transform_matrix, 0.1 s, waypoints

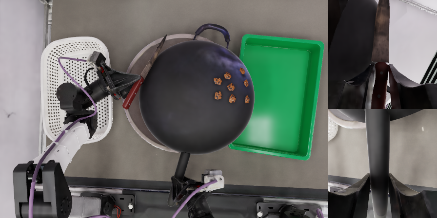R 118 44 94, 72 37 -59, -6 -81 -58, 30. L 417 169 172, 53 -85 -6, 29 12 95, 24. Camera 301 3 857, 4 12 -99, 2 -99 -12
right matrix: 0.691 -0.061 0.720 0.118 -0.453 -0.813 0.366 0.044 0.563 -0.579 -0.589 0.094; gripper: 0.030
left matrix: 0.797 0.287 0.531 0.417 0.521 0.117 -0.845 0.169 -0.305 0.951 -0.056 0.172; gripper: 0.024

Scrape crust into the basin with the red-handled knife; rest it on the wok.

right matrix: 0.690 -0.060 0.721 0.118 -0.451 -0.815 0.364 0.046 0.566 -0.576 -0.590 0.093; gripper: 0.000
left matrix: 0.768 0.248 0.590 0.390 0.580 0.119 -0.806 0.156 -0.270 0.961 -0.052 0.225; gripper: 0.000
